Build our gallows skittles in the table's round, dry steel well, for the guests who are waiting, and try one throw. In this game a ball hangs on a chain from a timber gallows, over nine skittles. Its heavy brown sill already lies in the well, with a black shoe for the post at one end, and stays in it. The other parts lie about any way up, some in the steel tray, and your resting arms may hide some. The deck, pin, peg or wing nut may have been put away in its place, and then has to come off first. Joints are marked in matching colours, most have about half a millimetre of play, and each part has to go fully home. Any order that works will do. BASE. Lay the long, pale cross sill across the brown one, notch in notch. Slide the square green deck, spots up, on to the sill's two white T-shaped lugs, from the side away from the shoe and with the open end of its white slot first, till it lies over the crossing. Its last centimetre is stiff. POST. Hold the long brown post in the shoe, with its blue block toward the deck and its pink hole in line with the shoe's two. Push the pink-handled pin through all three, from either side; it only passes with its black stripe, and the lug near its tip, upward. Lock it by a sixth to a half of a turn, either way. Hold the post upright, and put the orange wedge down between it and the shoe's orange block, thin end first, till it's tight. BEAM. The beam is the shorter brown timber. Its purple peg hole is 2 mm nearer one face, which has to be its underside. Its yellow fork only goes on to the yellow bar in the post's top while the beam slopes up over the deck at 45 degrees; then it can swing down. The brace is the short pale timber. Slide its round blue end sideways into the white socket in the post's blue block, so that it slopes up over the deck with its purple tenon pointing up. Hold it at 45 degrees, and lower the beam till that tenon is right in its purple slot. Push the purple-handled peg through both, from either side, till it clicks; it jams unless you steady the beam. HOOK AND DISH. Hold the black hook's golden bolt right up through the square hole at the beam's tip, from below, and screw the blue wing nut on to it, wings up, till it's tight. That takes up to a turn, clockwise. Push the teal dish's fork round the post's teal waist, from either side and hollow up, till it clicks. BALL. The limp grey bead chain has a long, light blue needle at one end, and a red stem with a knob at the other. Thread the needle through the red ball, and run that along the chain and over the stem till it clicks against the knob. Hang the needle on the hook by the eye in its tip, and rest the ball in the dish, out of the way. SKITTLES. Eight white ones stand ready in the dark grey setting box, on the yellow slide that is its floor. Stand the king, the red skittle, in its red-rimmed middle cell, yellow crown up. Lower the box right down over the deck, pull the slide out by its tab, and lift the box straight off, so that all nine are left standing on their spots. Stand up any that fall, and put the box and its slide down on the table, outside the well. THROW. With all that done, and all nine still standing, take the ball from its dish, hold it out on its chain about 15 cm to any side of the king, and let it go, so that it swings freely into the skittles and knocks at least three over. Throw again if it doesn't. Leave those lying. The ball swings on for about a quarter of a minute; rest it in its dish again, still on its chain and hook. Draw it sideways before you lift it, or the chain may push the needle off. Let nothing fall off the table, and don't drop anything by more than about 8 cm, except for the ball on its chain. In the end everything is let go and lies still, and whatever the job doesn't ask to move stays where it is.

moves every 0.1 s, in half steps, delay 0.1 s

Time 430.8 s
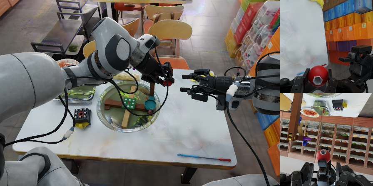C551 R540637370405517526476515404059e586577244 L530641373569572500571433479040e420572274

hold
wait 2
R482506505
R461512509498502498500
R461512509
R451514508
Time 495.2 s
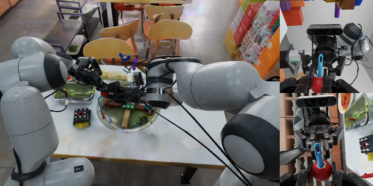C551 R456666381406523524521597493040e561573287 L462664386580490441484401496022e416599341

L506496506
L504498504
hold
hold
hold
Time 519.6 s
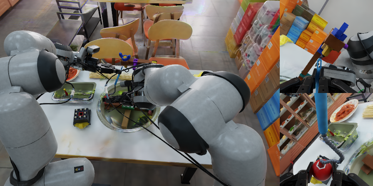C551 R452700398412539528548563562040e535587304 L475666415597516480492447415009e420588331

L506502498
L506500500
L504500500
hold
hold
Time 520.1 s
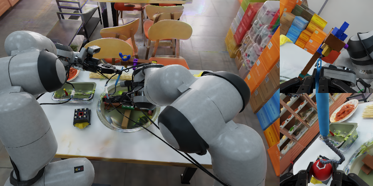C551 R452700398412539528548563562040e535587304 L476667415597516480491448415009e420589331

L502504500
L504506500
L506506500
L506508500
L508510501
L506510500500500502490
L506510500
L506510500
L506512500
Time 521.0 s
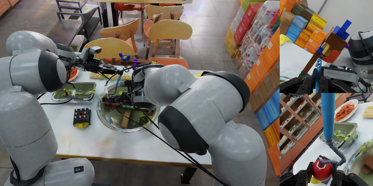C551 R452700398412539528548563562040e535587304 L477668415596517479491447415009e421589332

L508512499
L508514499
L508514499
L508514497
L508512497
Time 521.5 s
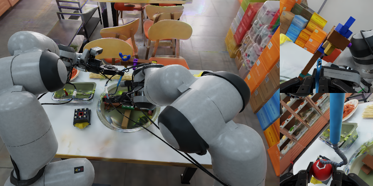C551 R452700398412539528548563562040e535587304 L479669415596517479491447415009e421589332

L508512497
L508512497
L506510496
L504508496
L502506496
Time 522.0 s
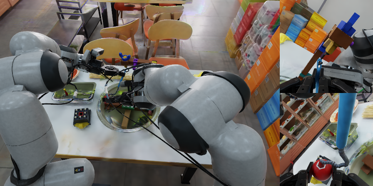C551 R452700398412539528548563562040e535587304 L480670415596517478490447415009e421590333

L500506496
L500504496
L500502496
hold
hold
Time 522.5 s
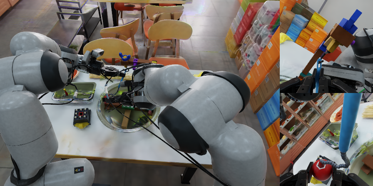C551 R452700398412539528548563562040e535587304 L480672415596517479491447416009e421590333

L500496498
L500496498
L500496498
L500496498
L500496498
L500496498
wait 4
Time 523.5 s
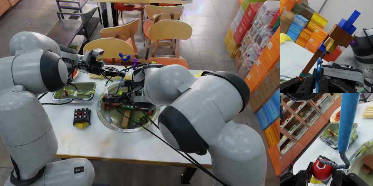C551 R452700398412539528548562562040e535587304 L480671414596517479491448415009e421589332

hold
hold
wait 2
L500502500500500500517
L500502500500500500517
L500500500500500500517
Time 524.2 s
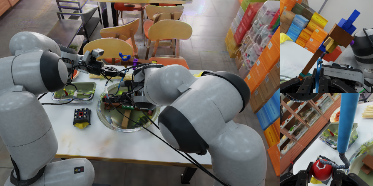C551 R452700398412539528548562562040e535587304 L480671414596517479491447415019e421589332

L500500500500500500507
hold
hold
hold
hold
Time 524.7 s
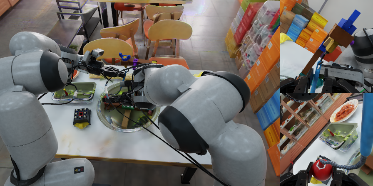C551 R452700398412539528548562562040e535587304 L480671414596517479491447415026e421589332

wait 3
L488498503
L473496506
L461494509
L451492510
L445490512
L443488508
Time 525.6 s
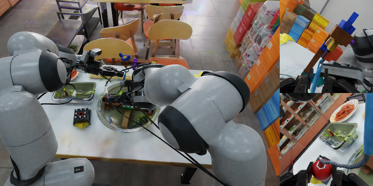C551 R452700398412539528548562562040e536587304 L475670416597517482494448415026e420589332

R511496483502502498490 L427502508501502510500
R525494466504500496490 L411520511500500522500
R534490449506500494490 L401530512502498528500
R549482436508500495490 L397532514501494534500
R560474430508500495490 L397532514501492536500
